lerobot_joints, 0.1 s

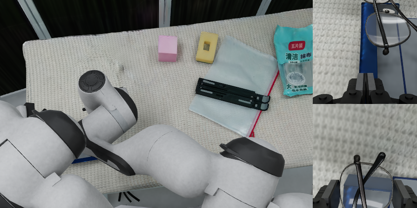R joints 79 44 -32 -95 31 130 70, 417 283 62, -3 1 -100, -99 -15 2, 45. L joints 29 32 12 -118 -45 104 111, 424 430 54, 3 -77 -64, -100 -6 2, 1. Camera 44 170 1180, 35 -5 -93, -14 -99 0
{"right_j1.pos": 79.3, "right_j2.pos": 44.1, "right_j3.pos": -32.5, "right_j4.pos": -95.5, "right_j5.pos": 31.2, "right_j6.pos": 130.0, "right_j7.pos": 69.8, "right_grip.pos": 52, "left_j1.pos": 28.9, "left_j2.pos": 31.7, "left_j3.pos": 12.3, "left_j4.pos": -117.8, "left_j5.pos": -44.9, "left_j6.pos": 104.1, "left_j7.pos": 111.5, "left_grip.pos": 1}

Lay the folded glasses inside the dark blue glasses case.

{"right_j1.pos": 84.8, "right_j2.pos": 43.7, "right_j3.pos": -33.7, "right_j4.pos": -95.9, "right_j5.pos": 30.1, "right_j6.pos": 129.9, "right_j7.pos": 80.5, "right_grip.pos": 52, "left_j1.pos": 29.1, "left_j2.pos": 33.1, "left_j3.pos": 11.8, "left_j4.pos": -117.8, "left_j5.pos": -45.8, "left_j6.pos": 105.8, "left_j7.pos": 114.0, "left_grip.pos": 0}
